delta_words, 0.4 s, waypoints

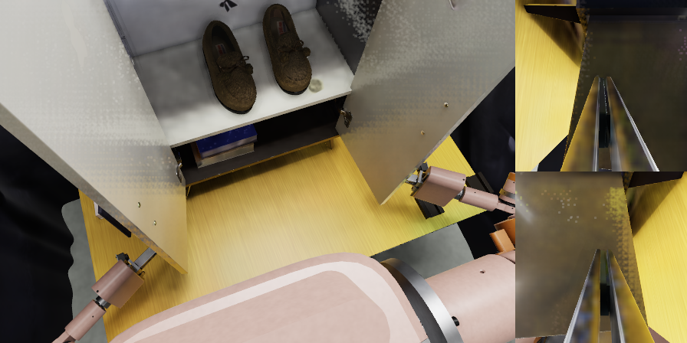R 366 927 403, -93 8 36, 8 100 -2, 0. L -255 932 203, 62 9 78, 5 -100 7, 0. Camera 1108, 0 91 40, 100 0 0

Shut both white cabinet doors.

R left 13 down 2 near 4 tipaway 0 L right 15 away 1 tipaway 0
